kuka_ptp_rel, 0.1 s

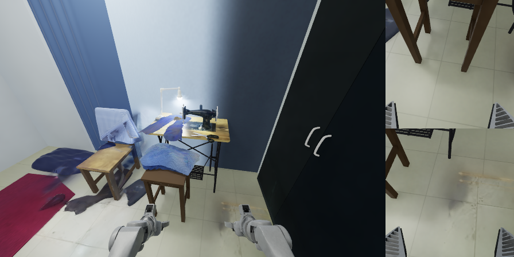R joints -67 0 0 -101 -1 -55 0, 437 -234 -195, 49 0 -87, 0 -100 0, 119. L joints 68 -1 0 -103 -1 55 1, 438 222 -190, 51 -1 -86, 1 -100 1, 119. Base. Camera 46 23 659, 87 0 -50, 0 -100 0

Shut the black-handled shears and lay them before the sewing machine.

R: GRIP(119.6)
SET_base({forward 4.5, left -1.4, turn_left 0.40})
